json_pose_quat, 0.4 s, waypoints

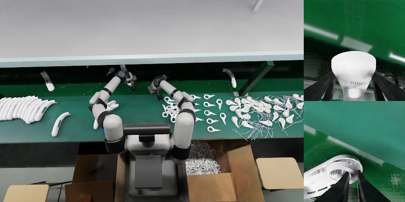R 538 -39 14, 36 -3 -93, -40 90 -19, 11. L 587 176 84, 35 16 -92, -43 90 0, 50. Camera -189 -28 1194, 46 1 -89, -1 -100 -2
{"right": {"position": [0.538, -0.039, 0.014], "rotation": [0.177, -0.221, 0.957, -0.057], "gripper": 0.011}, "left": {"position": [0.587, 0.176, 0.084], "rotation": [0.191, -0.214, 0.957, 0.041], "gripper": 0.050}}

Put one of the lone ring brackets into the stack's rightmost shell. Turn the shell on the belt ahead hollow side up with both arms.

{"right": {"position": [0.540, -0.043, 0.016], "rotation": [0.177, -0.217, 0.958, -0.057], "gripper": 0.000}, "left": {"position": [0.587, 0.175, 0.084], "rotation": [0.191, -0.215, 0.957, 0.043], "gripper": 0.009}}
